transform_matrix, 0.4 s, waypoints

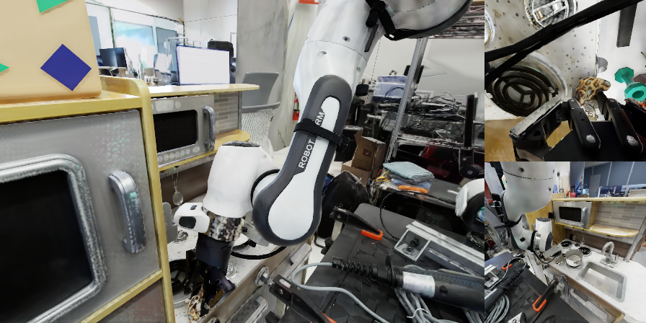R 513 170 86, 4 27 -96, -99 11 -1, 29. Camera 228 382 539, 61 -70 -36, -75 -66 3
matrix: -0.099 -0.994 0.043 0.513 -0.956 0.107 0.275 0.170 -0.278 -0.014 -0.961 0.086; gripper: 0.029

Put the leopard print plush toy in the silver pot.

matrix: -0.095 -0.995 0.027 0.513 -0.956 0.099 0.276 0.170 -0.277 0.000 -0.961 0.086; gripper: 0.000
